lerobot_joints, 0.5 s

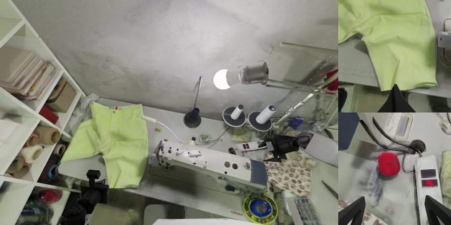R joints -27 -62 72 65 -13 24 48, 409 -440 113, -3 55 -83, 100 7 0, 72. L joints -48 13 12 -116 10 29 12, 263 347 195, 65 -6 -76, -9 -100 1, 0. Torso joints -45. Base. Head 0 60. Camera 161 59 990, 50 0 -87, -1 -100 0
{"right_j1.pos": -27.3, "right_j2.pos": -61.7, "right_j3.pos": 72.3, "right_j4.pos": 64.6, "right_j5.pos": -13.1, "right_j6.pos": 24.4, "right_j7.pos": 48.1, "right_grip.pos": 80, "left_j1.pos": -47.7, "left_j2.pos": 12.6, "left_j3.pos": 12.4, "left_j4.pos": -115.7, "left_j5.pos": 9.6, "left_j6.pos": 29.1, "left_j7.pos": 11.7, "left_grip.pos": 0, "t1.pos": -44.7, "forward.pos": 0.0, "left.pos": 0.0, "turn_left.pos": 0.0, "pan.pos": 0.0, "tilt.pos": 60.1}

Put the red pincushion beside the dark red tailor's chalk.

{"right_j1.pos": -25.7, "right_j2.pos": -56.4, "right_j3.pos": 73.6, "right_j4.pos": 60.4, "right_j5.pos": -11.2, "right_j6.pos": 24.9, "right_j7.pos": 45.4, "right_grip.pos": 82, "left_j1.pos": -47.7, "left_j2.pos": 12.6, "left_j3.pos": 12.4, "left_j4.pos": -115.7, "left_j5.pos": 9.6, "left_j6.pos": 29.1, "left_j7.pos": 11.7, "left_grip.pos": 0, "t1.pos": -44.7, "forward.pos": 0.0, "left.pos": 0.0, "turn_left.pos": 0.0, "pan.pos": 0.0, "tilt.pos": 60.0}
